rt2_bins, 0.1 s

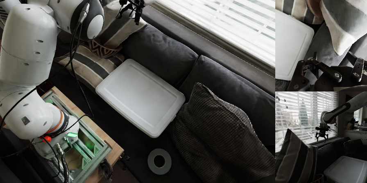R 740 147 490, 8 14 -99, 87 47 14, 87. Camera 110 -396 1119, 34 30 -89, 66 -75 0

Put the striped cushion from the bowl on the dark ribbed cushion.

0 132 125 130 130 127 125 0
